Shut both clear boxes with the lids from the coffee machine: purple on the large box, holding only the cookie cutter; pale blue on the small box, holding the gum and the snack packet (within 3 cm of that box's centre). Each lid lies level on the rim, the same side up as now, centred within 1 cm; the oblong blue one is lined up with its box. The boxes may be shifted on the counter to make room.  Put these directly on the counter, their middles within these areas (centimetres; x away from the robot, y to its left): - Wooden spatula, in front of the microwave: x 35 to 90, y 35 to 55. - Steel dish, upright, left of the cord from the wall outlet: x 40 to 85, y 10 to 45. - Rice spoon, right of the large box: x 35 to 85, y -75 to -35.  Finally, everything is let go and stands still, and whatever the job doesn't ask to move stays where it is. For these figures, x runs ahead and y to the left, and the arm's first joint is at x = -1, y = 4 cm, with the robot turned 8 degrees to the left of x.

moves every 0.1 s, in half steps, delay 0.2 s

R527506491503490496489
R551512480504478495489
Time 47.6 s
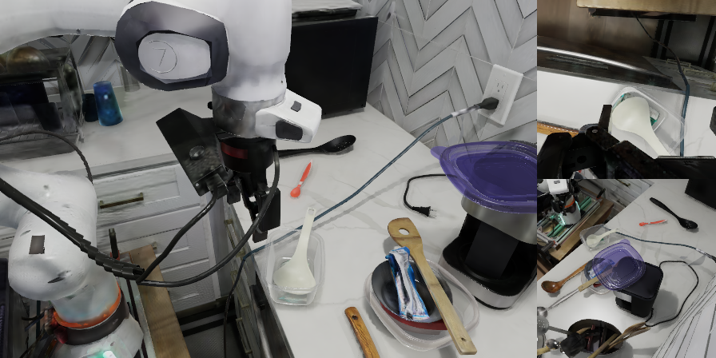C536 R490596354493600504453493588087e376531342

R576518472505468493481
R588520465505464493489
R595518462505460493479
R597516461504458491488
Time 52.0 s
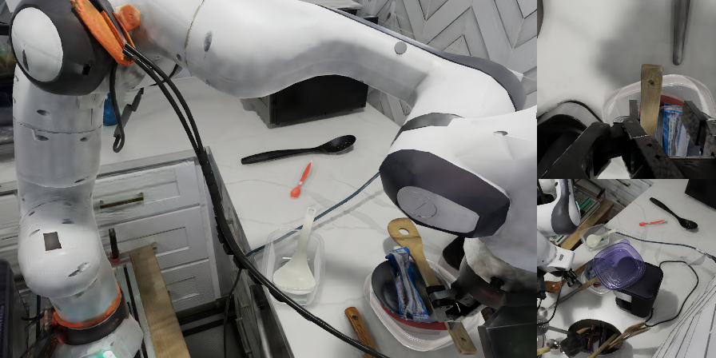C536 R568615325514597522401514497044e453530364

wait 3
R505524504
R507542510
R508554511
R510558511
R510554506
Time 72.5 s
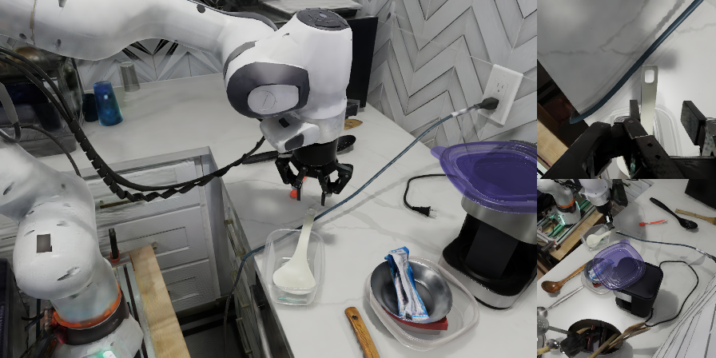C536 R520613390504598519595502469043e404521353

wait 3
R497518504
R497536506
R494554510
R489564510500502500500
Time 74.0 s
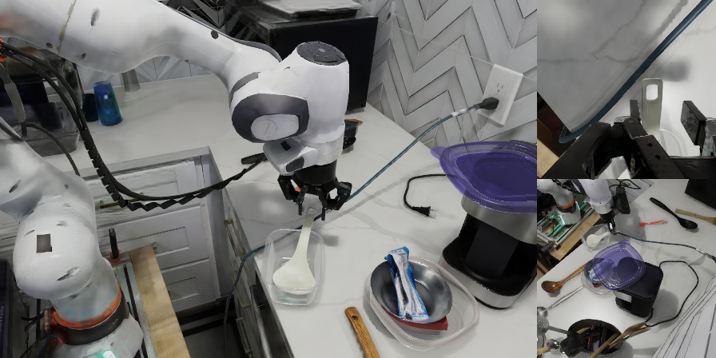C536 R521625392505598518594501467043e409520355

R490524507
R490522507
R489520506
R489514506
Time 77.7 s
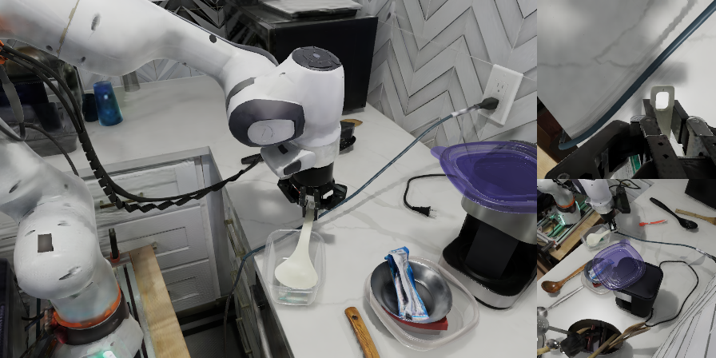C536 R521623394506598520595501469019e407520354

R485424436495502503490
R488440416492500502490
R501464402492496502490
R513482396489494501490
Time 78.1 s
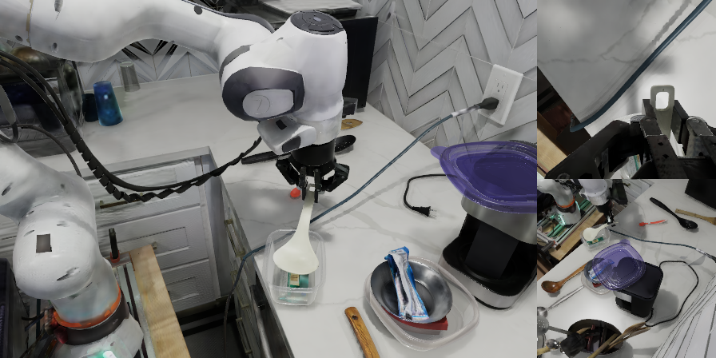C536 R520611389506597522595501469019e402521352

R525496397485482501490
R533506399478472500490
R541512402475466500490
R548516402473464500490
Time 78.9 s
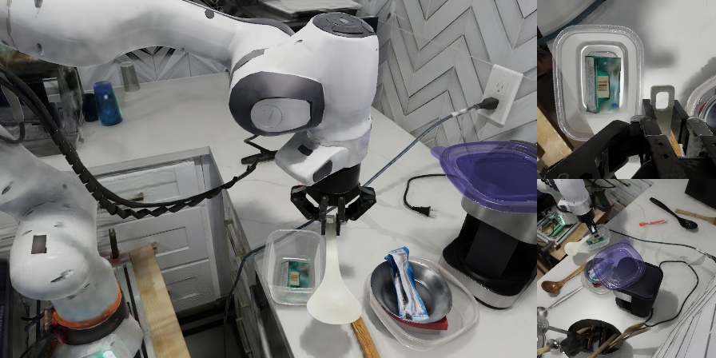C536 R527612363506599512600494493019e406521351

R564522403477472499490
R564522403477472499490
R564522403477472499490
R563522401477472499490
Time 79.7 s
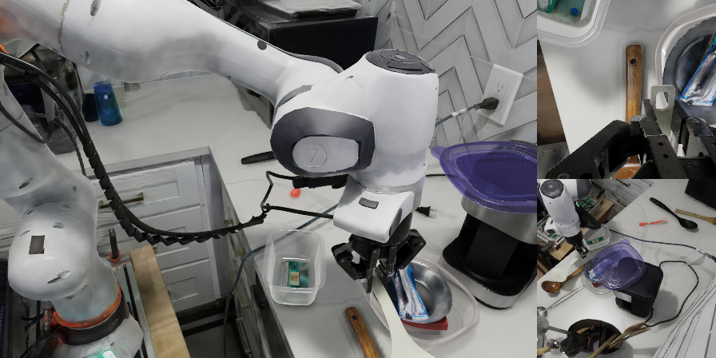C536 R542618339509600500597491523019e421521354

R572528408472466499490
R573530410472464499490
R576532417477470499490
R580536420480476501490
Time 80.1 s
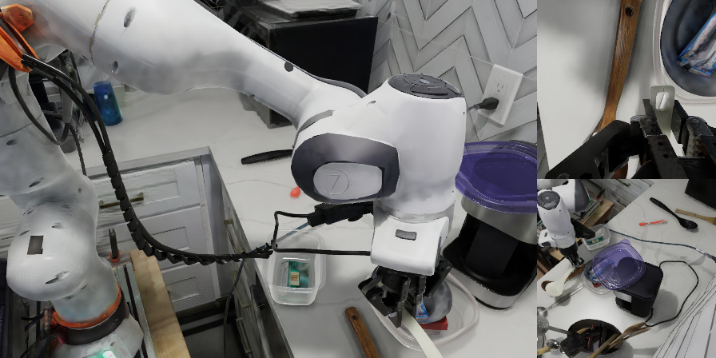C536 R551622326514599492591491541019e431522356

R585540430486484503490
R591544441490490503490
R599552457492494502490
R602556471492496502490
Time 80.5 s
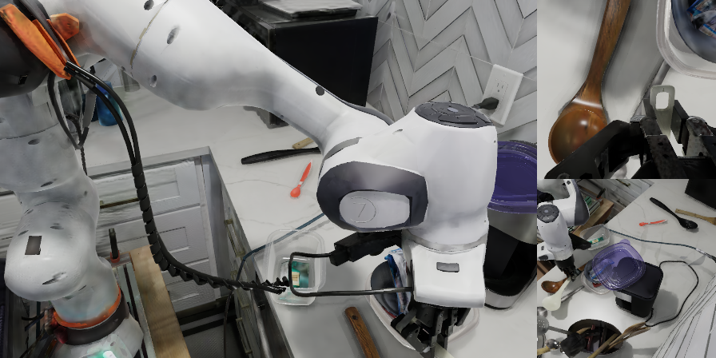C536 R559626318515598489587492548019e441525358

R599560482493498504490
R591556488495498503490
R579550490495496503490
R561548491
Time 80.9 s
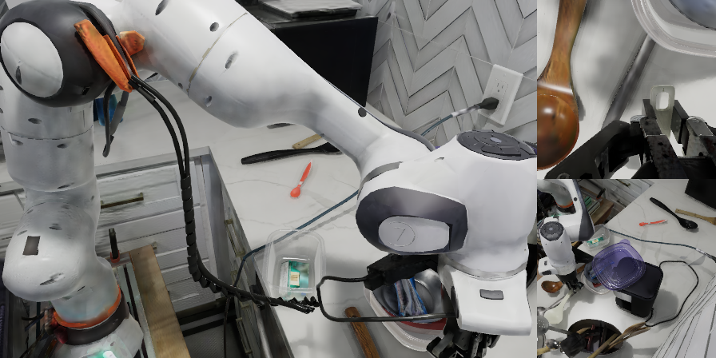C536 R571634315515598487587494549019e453531360

R545544492
R534540496
R528534497
R521526498
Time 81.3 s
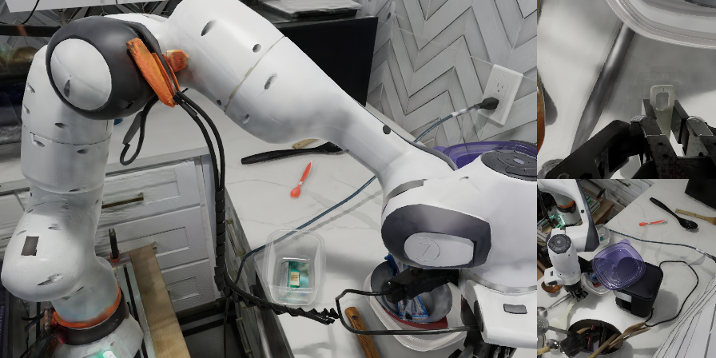C536 R576639314514598485587495550019e461535361

R518524500
R516524501
R514528502
R513526500
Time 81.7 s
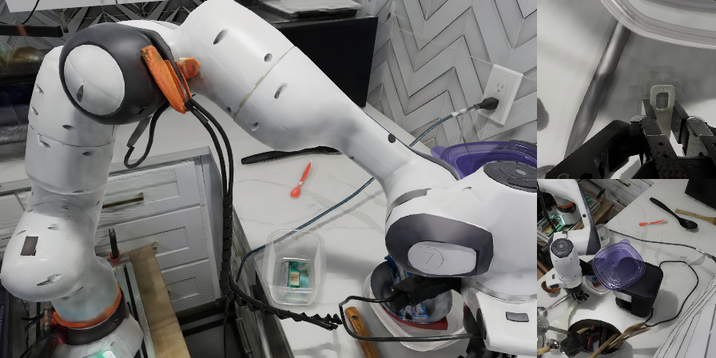C536 R577642314514598485587495550019e463537361

R513526500
R512522501501498502517
R512516501501498502517
R512512501500498500517
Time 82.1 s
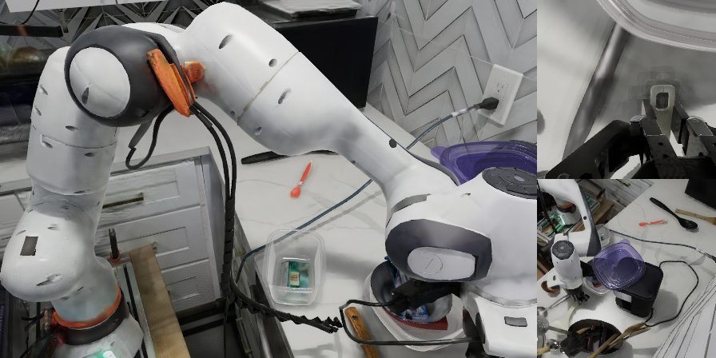C536 R578644314514598485587495550019e464537361

R512510501500498500509
R513512502
R511512503
R510512502
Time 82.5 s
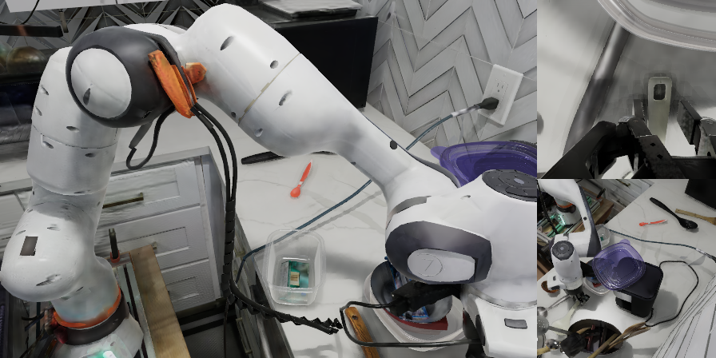C536 R578644314514598485586495550036e464538361

R508508498
R505504497
hold
hold
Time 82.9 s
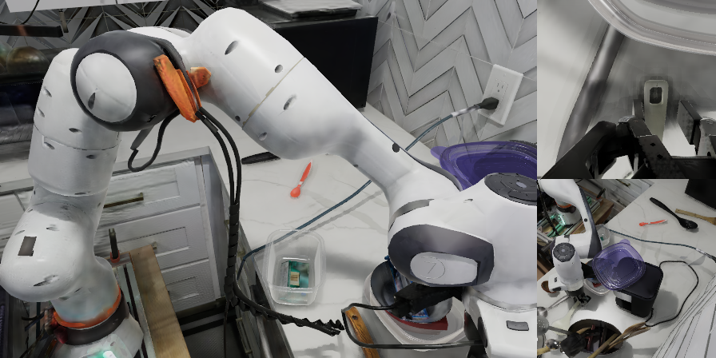C536 R579646314514598486586495551036e465539361

hold
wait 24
R495478503
R490454503
R470438507500504500500
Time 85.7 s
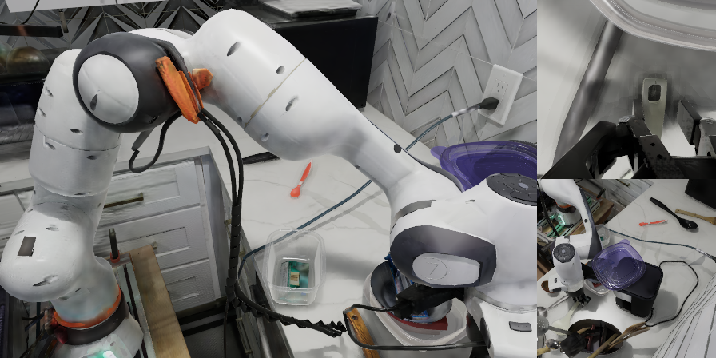C536 R580645314514598485586495551036e465538361

R452430512
R430438517500508500509
R412450521502510499509
R403458526502512499510
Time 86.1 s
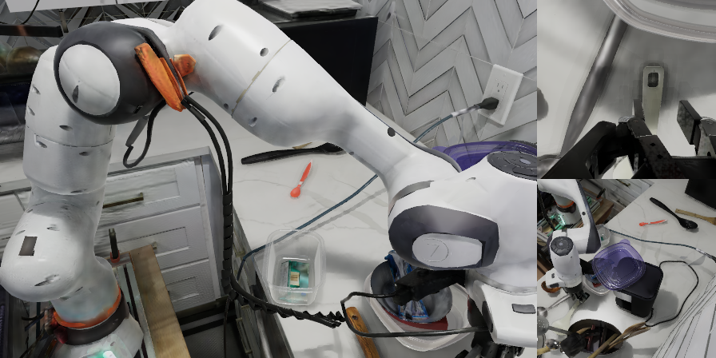C536 R576636314515598484586495551039e459534360

R398462529502512499500
R399462535501512497508
R400462541503512496506
R407462551501518493505
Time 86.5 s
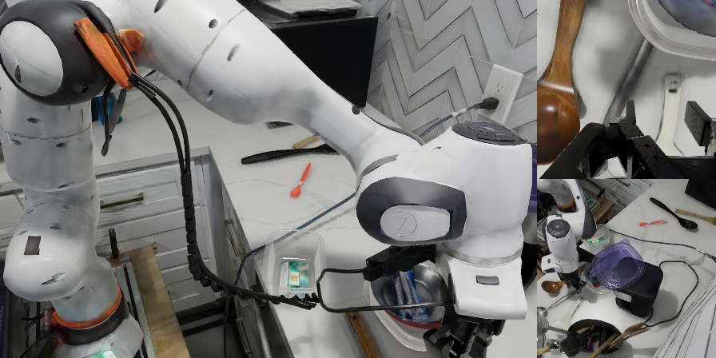C536 R565629317514597482588496548051e447527359

R412462560502524490500
R422464570500530487500
R432466581499534485500
R452470589499536485500
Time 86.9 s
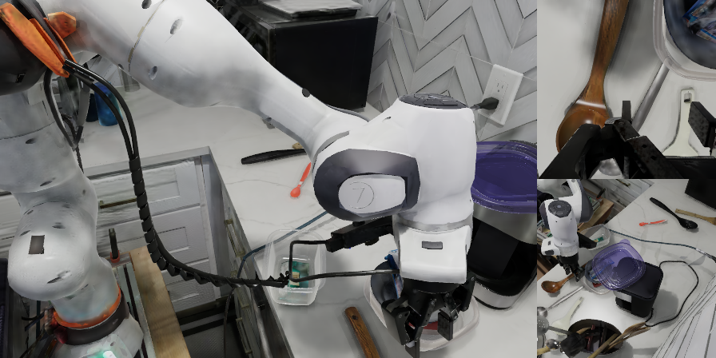C536 R553623323516596479591494540055e433522357

R468474594499536485500
R488480594498532488500
R503484591497526490500
R517488584499520494500
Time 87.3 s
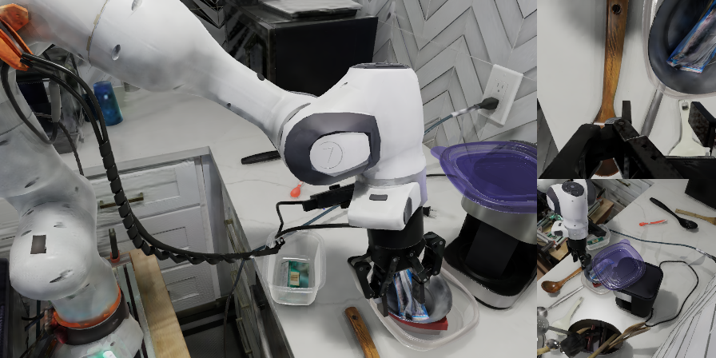C536 R548619337519595474596487526055e423521356

R524490571500516496500
R528490553501514497500
R530492541499512498500
R533496532499510498500
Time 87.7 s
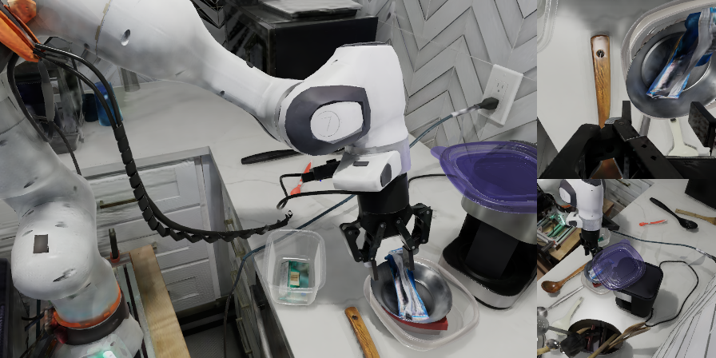C536 R549617350521594473597484520055e422520357

R534500530498510501500
R532504526498508501500
R529504521498508501500
R528506519500508500500
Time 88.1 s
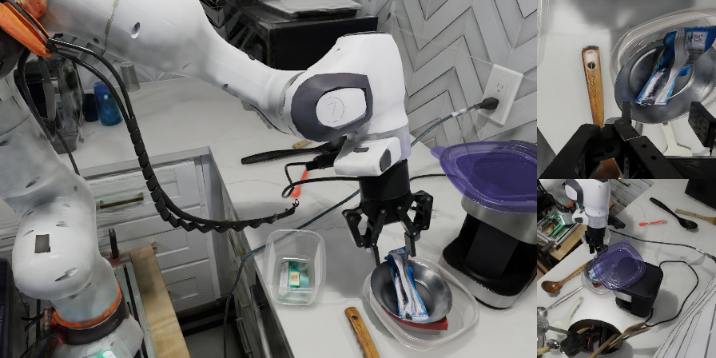C536 R551615354521594472597483518055e423521358

R527504517500508500500
R525504518500508500500
R525504518501508502500
R523504517501506502500
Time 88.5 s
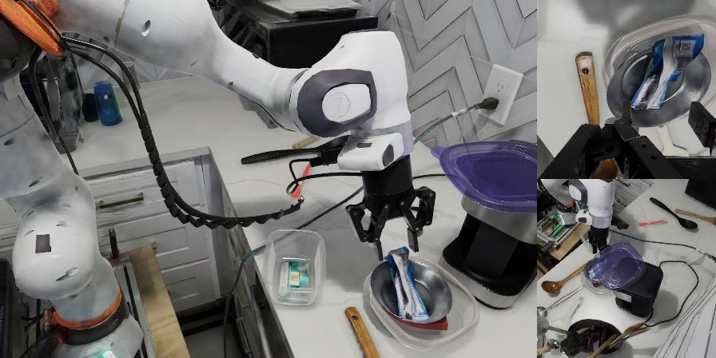C536 R553615356521593472597483517055e425521359

R521506514501506502500
R519506510501506502500
R516508510501506502500
R515506508501506502500
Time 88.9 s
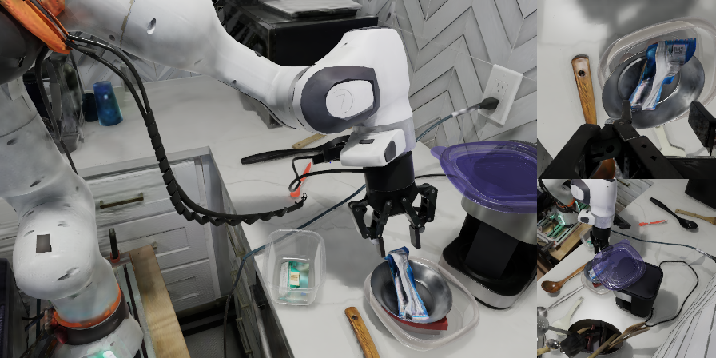C536 R554615357521593471597483517055e426521360

R515506508501506502500
R514506509
R510506506
R505504506
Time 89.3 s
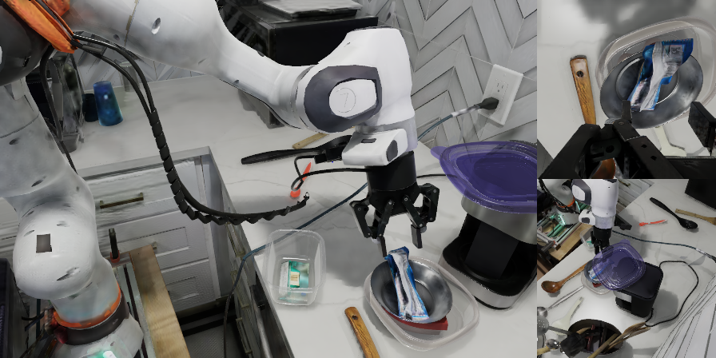C536 R555615358521593471597483515055e428521361

R501502502
hold
R497498499
R497498499
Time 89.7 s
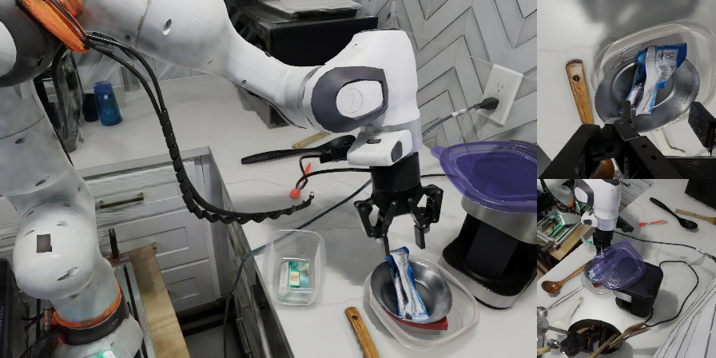C536 R556616358520594471598484514055e430522361

R497498499
R496498497
R496498497
R496498497
R496498497
R496498497
R496498497
R496498497
R496500497
R495500498
R496502500
R496502500
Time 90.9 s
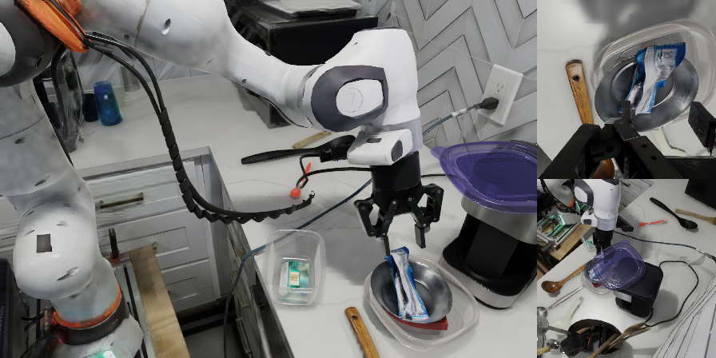C536 R556615358520594471598483514055e429522361

R496502500
R497502499
hold
hold
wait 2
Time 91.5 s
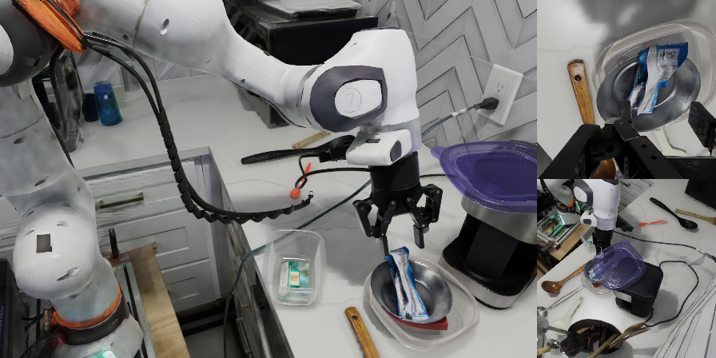C536 R555616358520594471598484514055e429521361

hold
R503518496
R504536491502502499500
R507550487504504498500
R512558485504504498500
R517548489
R520546492
R522542495
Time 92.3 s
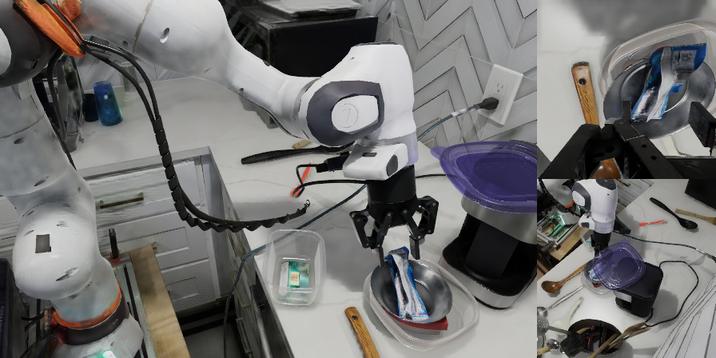C536 R554622356519594472598485513055e430522361

R523540497503504496500
R521538496
R520530499
R520528499
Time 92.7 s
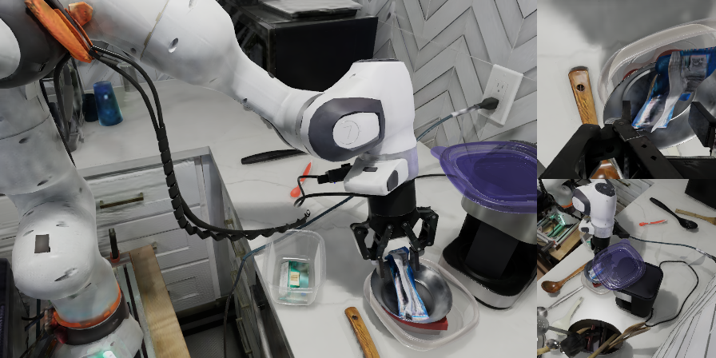C536 R555627354519594472598484513055e432522362

R520526499
R520528499
R519526497
R520526499
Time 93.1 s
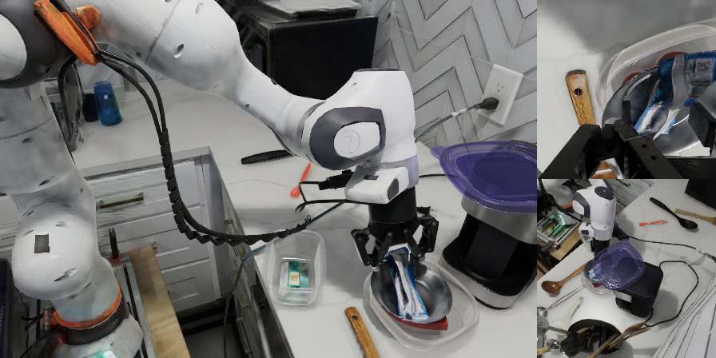C536 R555629354519594473598484513056e433522362

R518520500
R517516502
R517512502
R517512502
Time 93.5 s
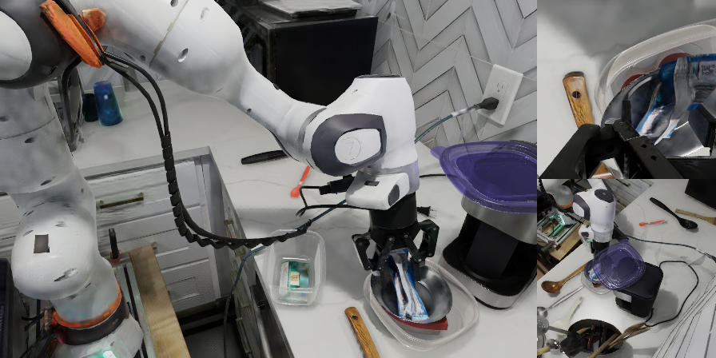C536 R556631353519594472598484513056e435523362

R517512502
R514510502
R512508501
R509502500
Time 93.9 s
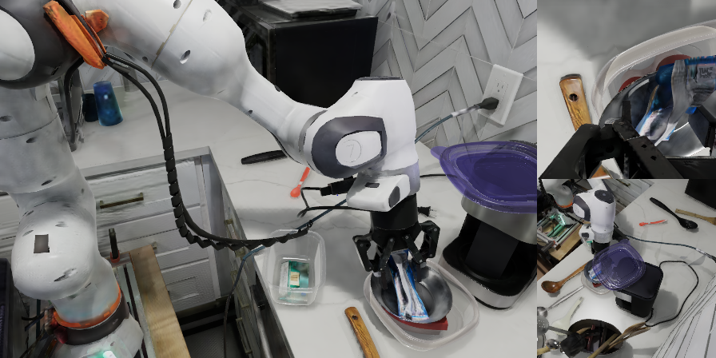C536 R557632354519594473598483512056e436523363

R507498501
R504494500
R503494501
hold
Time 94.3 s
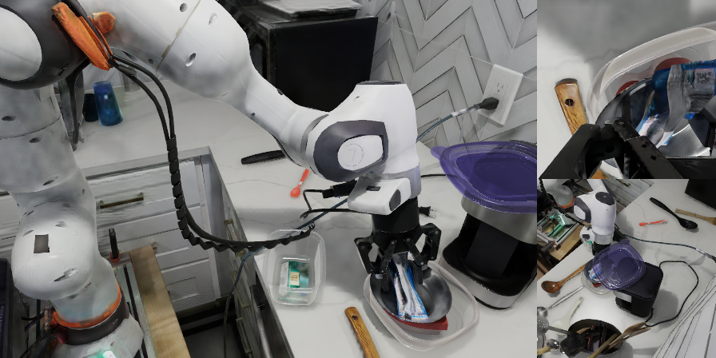C536 R557632354520594473598483511056e436523363

hold
hold
hold
hold
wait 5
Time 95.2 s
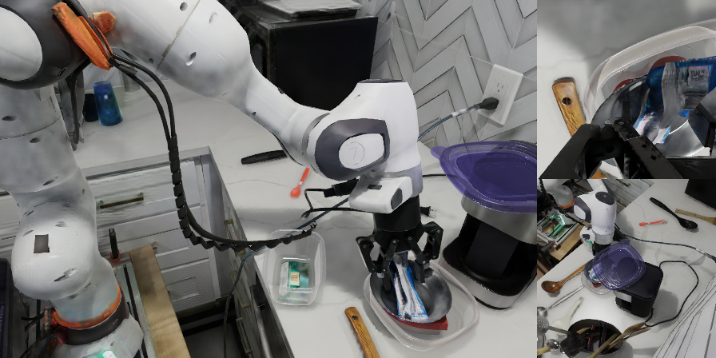C536 R558632354520594473598483511056e437523363

hold
hold
R501500502500500500460
R501500502500500500460
R500500500500500500460
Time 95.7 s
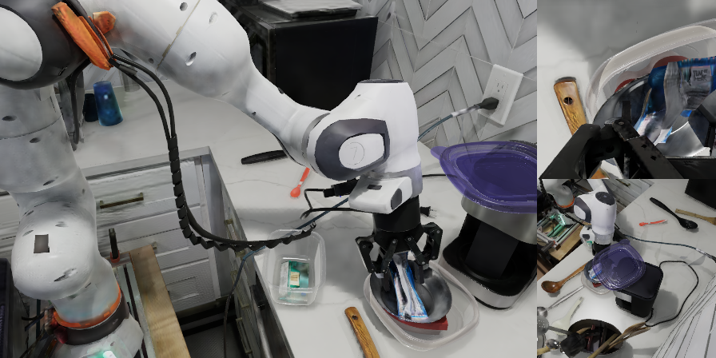C536 R558632354519594473598483511052e437523363

R500500500500500500460
R500500500500500500465
R500500500500500500468
R500500500500500500469
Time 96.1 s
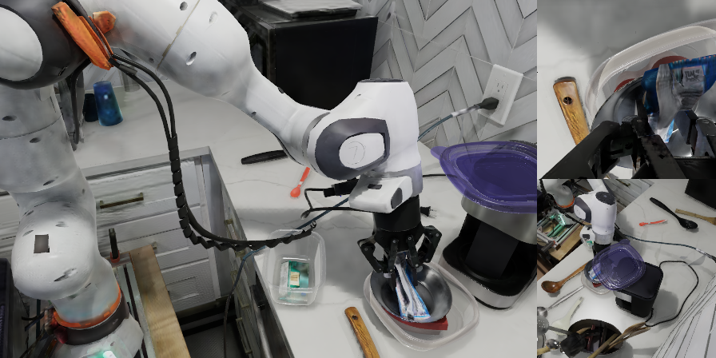C536 R558632354520594473598483511031e437523363

R500500500500500500469
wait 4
R500476500
R500450500
R488432506
R472420512
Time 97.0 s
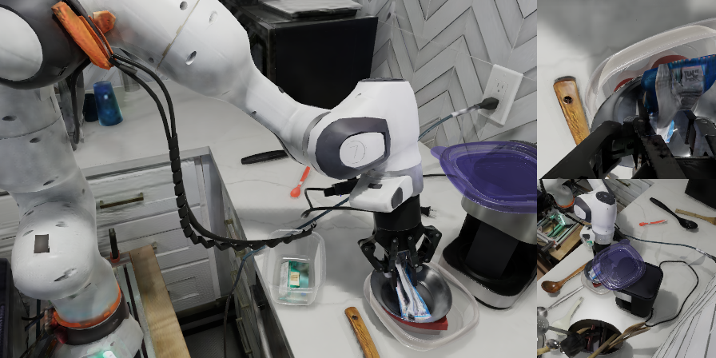C536 R558630353519594472598483510030e436523363

R445434524501500502490
R422452532
R406470536500502500490
R395482537500504500490
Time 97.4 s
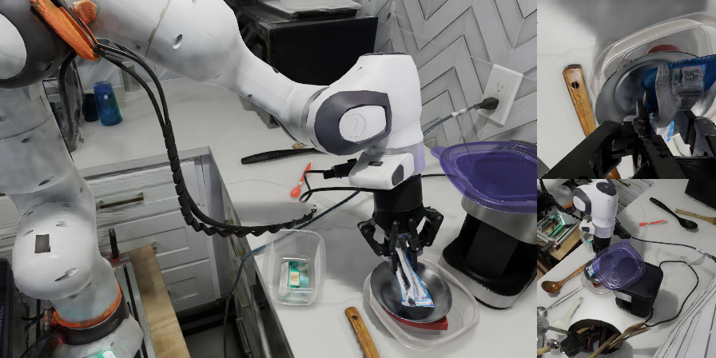C536 R553621357517594472598485509030e429522361

R389488533497504499490
R389488529497504499490
R389490524495510498490
R389490522493514499490
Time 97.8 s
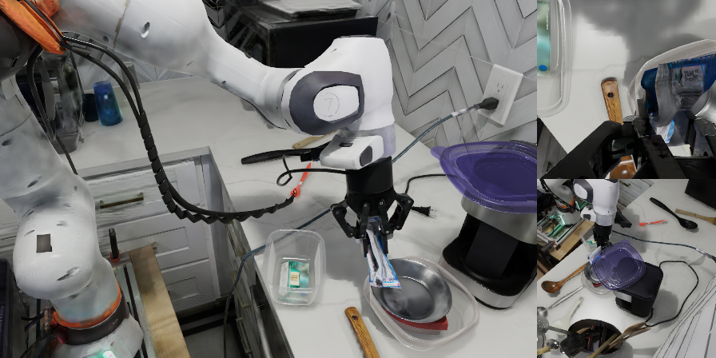C536 R540619364514595471599487506030e420520359

R388494515488522504490
R391498512485530506490
R423500504488522502490
R435510500486524503490
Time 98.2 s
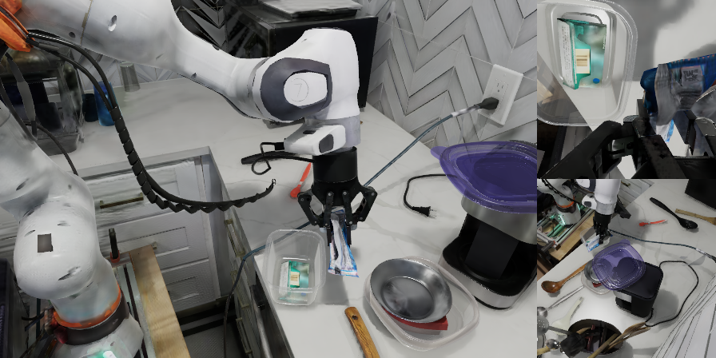C536 R526619368507594467600492497030e413520357

R440516498486526503490
R442518497487526505490
R461514498490518503490
R470518498492516502490
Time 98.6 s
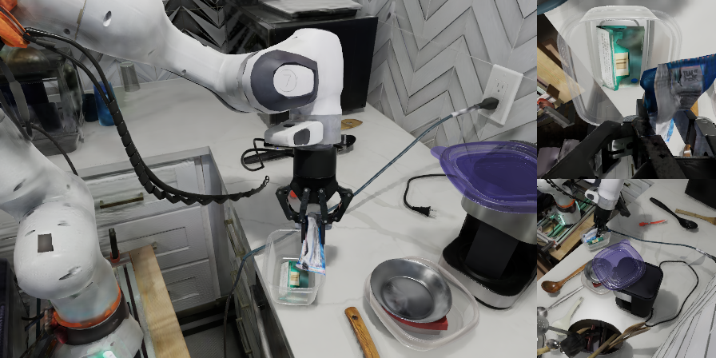C536 R517620369499592460599495484030e411520358

R474520498492516502490
R475522500492516502490
R479522502492516502490
R483518502494512501490
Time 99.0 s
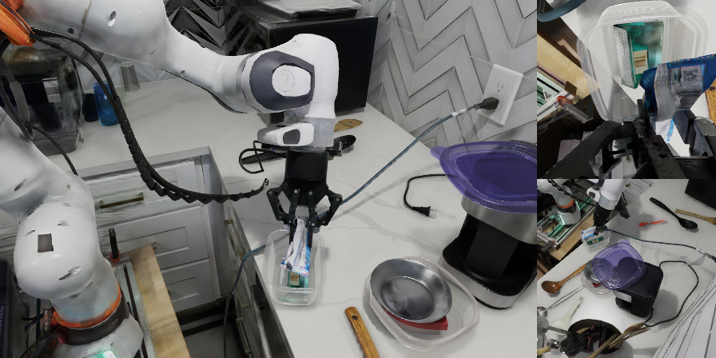C536 R513622369494590456597496477029e412520359

R486518503496510500490
R488516502496510502490
R487516500496510502490
R489514501496510502490
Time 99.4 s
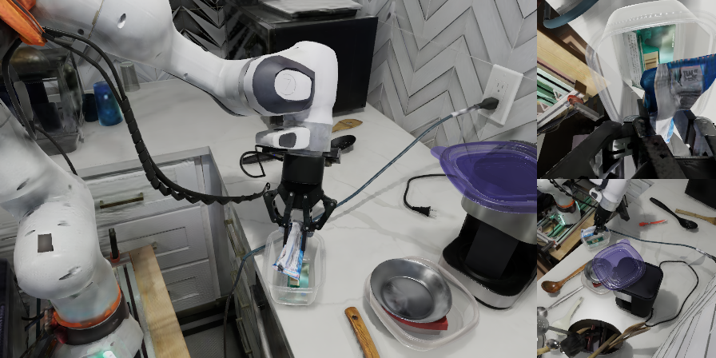C536 R510624369489588454596496471029e414520360

R492512502496508500490
R496508502
R498506501
hold
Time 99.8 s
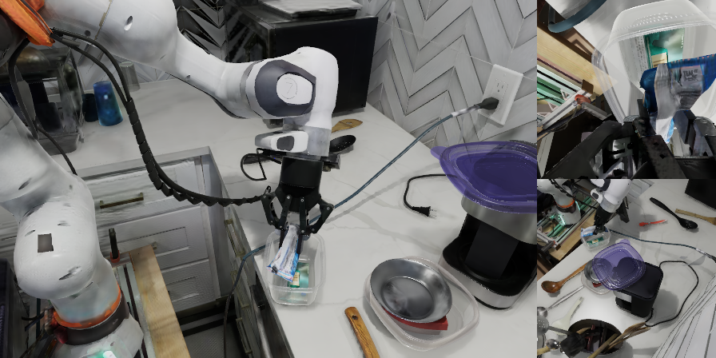C536 R509626369487587452595497468029e415520361

hold
hold
hold
R504510500500500496490
R506522499501498493490
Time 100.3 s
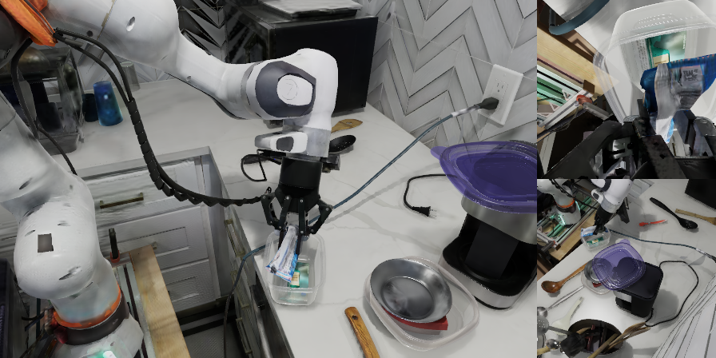C536 R508626369487587452594496467029e416520361

R506530499500498491490
R508538498500496491490
R507542496500496491490
R508542494499496494490
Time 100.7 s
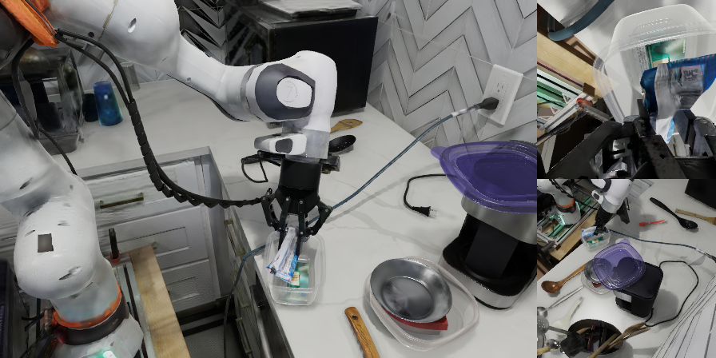C536 R508629370488587453594495466029e416520361

R509540491499496494490
R509536491499496494490
R509530491499496494490
R509526491499496494490
